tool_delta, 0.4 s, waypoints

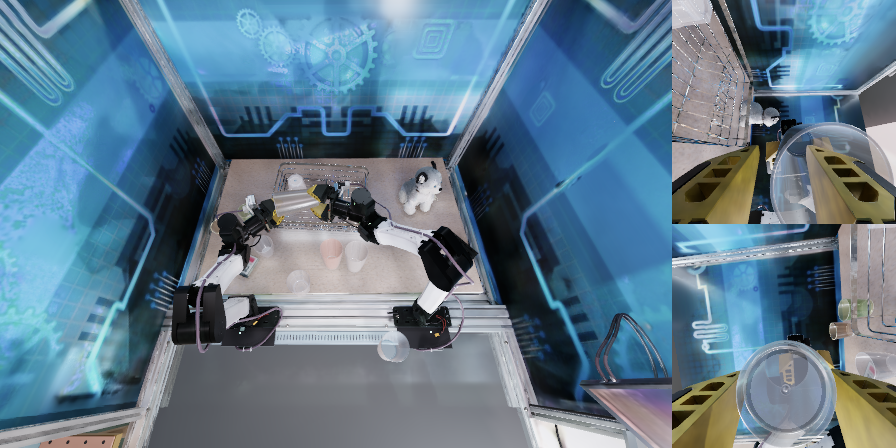R -86 682 498, -93 1 37, -2 100 -7, 66. L -188 712 488, 75 -1 67, -1 -100 -1, 41. Camera 953, 0 86 51, 100 0 0

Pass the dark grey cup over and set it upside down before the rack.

R503500495499499498459 L508496476501500498501
